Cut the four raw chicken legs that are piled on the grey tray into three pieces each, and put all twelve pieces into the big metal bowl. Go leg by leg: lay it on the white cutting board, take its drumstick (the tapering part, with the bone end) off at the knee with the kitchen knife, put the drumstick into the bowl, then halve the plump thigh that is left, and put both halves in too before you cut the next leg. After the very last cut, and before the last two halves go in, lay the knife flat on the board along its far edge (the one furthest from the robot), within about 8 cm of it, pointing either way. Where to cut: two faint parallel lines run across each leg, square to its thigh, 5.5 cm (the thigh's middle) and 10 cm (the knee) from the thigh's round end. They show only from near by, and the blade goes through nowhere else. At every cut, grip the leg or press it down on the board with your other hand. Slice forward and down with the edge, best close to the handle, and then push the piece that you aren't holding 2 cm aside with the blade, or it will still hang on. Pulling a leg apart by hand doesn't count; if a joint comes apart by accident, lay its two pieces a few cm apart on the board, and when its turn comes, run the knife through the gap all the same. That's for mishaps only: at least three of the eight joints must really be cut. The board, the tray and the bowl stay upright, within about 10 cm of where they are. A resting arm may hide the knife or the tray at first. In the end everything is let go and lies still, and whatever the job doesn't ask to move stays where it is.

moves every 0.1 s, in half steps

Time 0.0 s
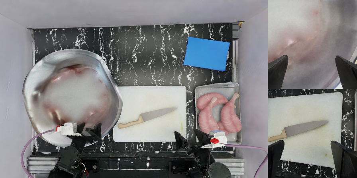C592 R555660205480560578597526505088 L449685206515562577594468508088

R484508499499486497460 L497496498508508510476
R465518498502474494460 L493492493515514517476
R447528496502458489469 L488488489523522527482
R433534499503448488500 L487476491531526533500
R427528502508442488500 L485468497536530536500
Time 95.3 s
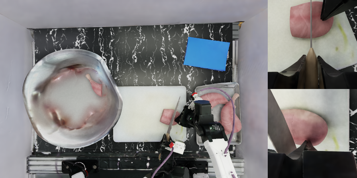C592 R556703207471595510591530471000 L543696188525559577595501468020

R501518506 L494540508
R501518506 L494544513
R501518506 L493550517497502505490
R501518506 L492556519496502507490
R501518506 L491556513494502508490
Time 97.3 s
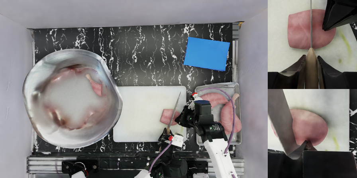C592 R556703207471595510591530471000 L545701194527556578595499468020

R501518506 L490542493492502509490
R501518506 L487540494493502510490
R501518506 L487538494493502510490
R501518506 L488536492492502509490
R501518506 L487534491491502511490
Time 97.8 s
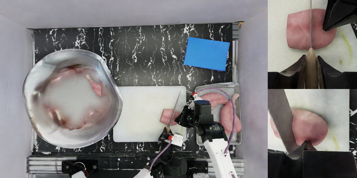C592 R556703207471595510591530471000 L545702195527556579595499469020

R501518506 L487530491491502511490
R501518506 L487526491492504509490
R501518506 L487524491492504509490
R501518506 L487524491492504509490
R502518504 L487522491493502510490
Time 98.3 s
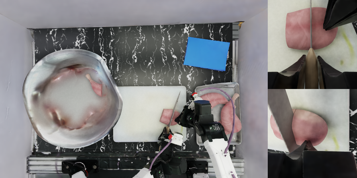C592 R556703207471595510591530471000 L545703195527557578595499468020

R501518506 L487520491494502508490
R501518506 L488518492494502508490
R501518506 L491514492496502507490
R501518506 L493508493498502506490
R501518506 L494502494
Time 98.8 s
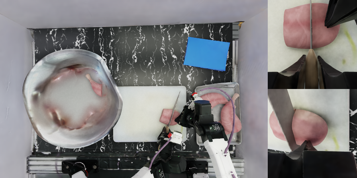C592 R556703207471595510591530471000 L544705195526559576595499468020

R501518506 L493502496
R501518506 L494502494
R501518506 L494502494
R501518506 L494502494
R501518506 L494502494
R501518506 L494502494
R501518506 L494502494
R501518506 L493502496
R501518506 L493502496
R501518506 L491492496493500507490
R501518506 L487484498486500510490
R501518506 L479484498486500510490
R501518506 L473484501492498509490
R501518506 L469484503500498507490
R501518506 L469484503501498506490
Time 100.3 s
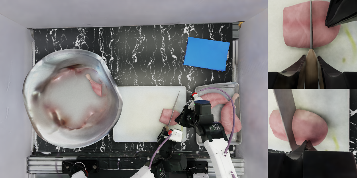C592 R556703207471595510591530471000 L544705194527564572594497467020

R501518506 L463484505503498507490
R501518506 L460484507503498509490
R501518506 L454484508505496511490
R502518504 L454482508504496512490
R501518506 L456482509506496513490
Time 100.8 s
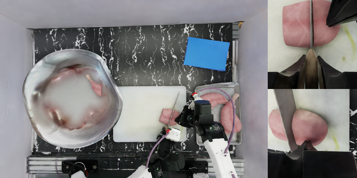C592 R556703207471595510591530471000 L543705194530565570594493466020

R501518506 L458484508506496516490
R501518506 L460484507507496514490
R501518506 L458484508509496516490
R501518506 L458484508509496516490
R501518506 L463484509509496516490
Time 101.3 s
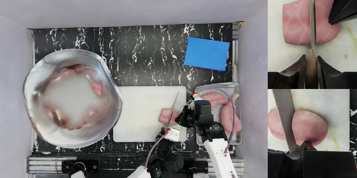C592 R556703207471595510591530471000 L542705194529566569594494466020

R501518506 L469484511508496513490
R501518506 L473484511508494513490
R501518506 L480484513507494507490
R502518504 L488484514508494503490
R502518504 L497484512507496500490
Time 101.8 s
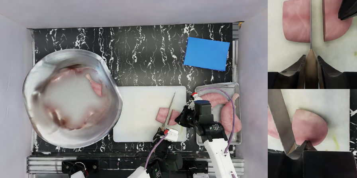C592 R556703207471595510591531471000 L538705194524568570594502466020

R501518506 L502484511507496497490
R501518506 L508484510506496494490
R501518506 L512484511506498492490
R502518504 L516486508504498491490
R501518506 L517486507503498488490
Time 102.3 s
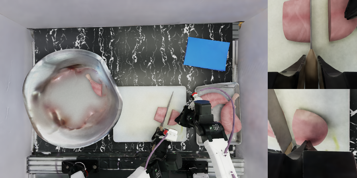C592 R556703207471595510591531471000 L536705194521567571594505467020

R501518506 L516486505502498489490
R501518506 L516488505502500489490
R501518506 L516488505502500489490
R501518506 L516488505502500489490
R502506504 L520470499502500489490
R501496506 L524450489501500491490
R501488506 L519428472501500491490
R501482506 L513404456501500491490
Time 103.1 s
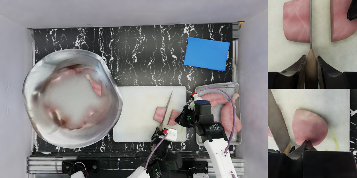C592 R556703207471595510591530471000 L535704194519568571594507468020

R501478506 L513392448503500488490
R501480506 L504384433504500486490
R501482506 L499382422507500483490
R502484504 L494388419506500480490
R501484506506504492540 L480408417506502480490
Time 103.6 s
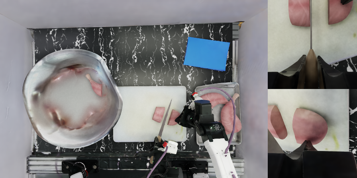C592 R556702207472596509591530470003 L532693184519568571594507467020

R501484506511504483540 L464430416504502483490
R501486506517504478540 L452452420503502488490
R500482507525504473540 L445464428502504489490
R504484508529506471540 L443470434503508488490
R507488507527508470529 L439474440503510485490
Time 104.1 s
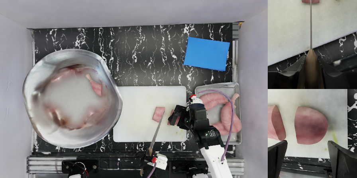C592 R556701207484597517594520473079 L518690171521568570593509464020

R508492510527508470506 L441472444504510483490
R509494511528510468500 L448470444503512481490
R511494512530510469500 L455472444503512481490
R511490512530510469500 L454478443503512481490
R513488516530510472500 L453482445502512482490
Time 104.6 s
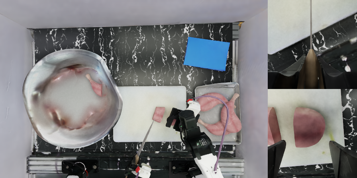C592 R556702206501596529596507474082 L502690162527568568590508457020

R513488516529510474500 L449484447502512482490
R512500515523508479500 L446484447501512484490
R512512515518508488500 L442486447501512484490
R510522514514508493500 L439490447501510488490
R508530513511506495500 L434494447501510491490
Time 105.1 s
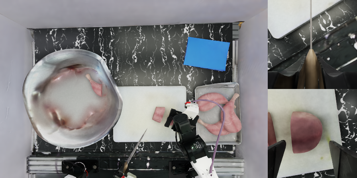C592 R557704207510593536596500473082 L489691152536566565586504448020

R506534513509506497500 L431496449503510492490
R503526514508504498500 L448496463502506494490
R501528513508504498500 L459494475502502494490
R502526511507504497500 L474492485502500494490
R502524511507504497500 L484492487503500495490
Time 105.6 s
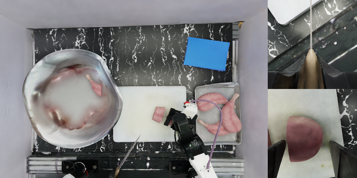C592 R557709207510592538596500473082 L480691146540566564583503445020

R502524508507504497500 L492492490
R502514508507504497500 L502490494502500494490
R503510507507504497500 L505488496502500494490
R504510505504504498460 L505488496502500494490
R502510504504504498460 L506488494502500494490
